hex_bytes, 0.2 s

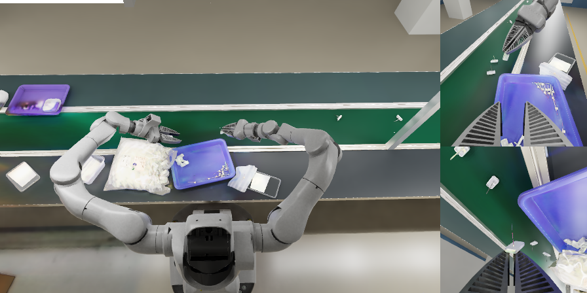R 39 1162 841, -66 60 45, -37 26 -89, 7. L -204 1107 747, 75 64 20, 29 -4 -96, 36. Camera 1326, 1 85 53, 100 -1 0

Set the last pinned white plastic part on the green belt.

9C26387C791084B8D5FFF8078018028038097FEB13
